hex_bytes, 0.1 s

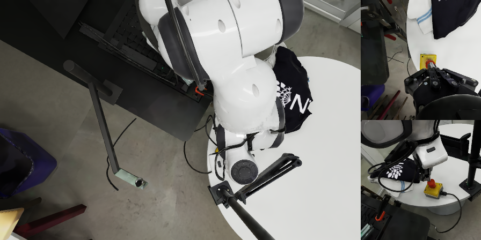R 198 1023 -18, 9 98 16, 85 1 -52, 0. Camera 1152, 0 100 9, 100 0 0

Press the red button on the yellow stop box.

7F98037FE800800800FFE
